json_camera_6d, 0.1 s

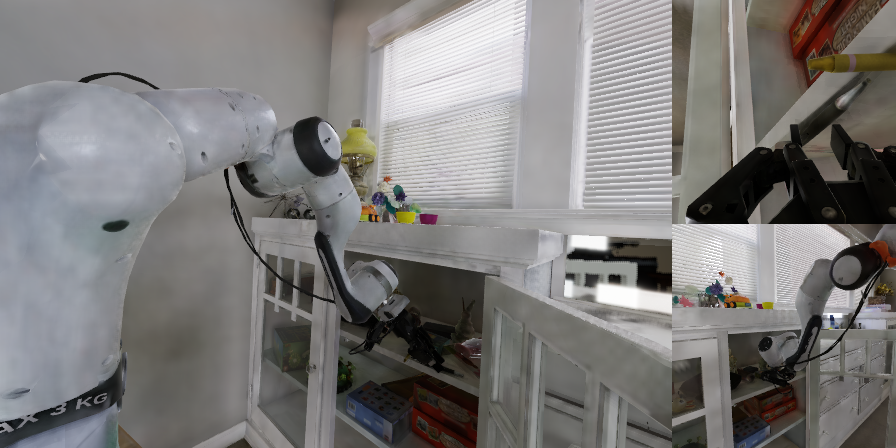R 277 377 736, 66 71 -24, 41 -8 91, 32. Camera 373, 6 -100 0
{"arm": {"position": [0.277, 0.377, 0.736], "rotation": [-0.621, 0.701, 0.350, 0.414, -0.085, 0.906], "gripper": 0.032}}

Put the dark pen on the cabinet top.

{"arm": {"position": [0.276, 0.375, 0.734], "rotation": [-0.622, 0.700, 0.351, 0.417, -0.083, 0.905], "gripper": 0.032}}
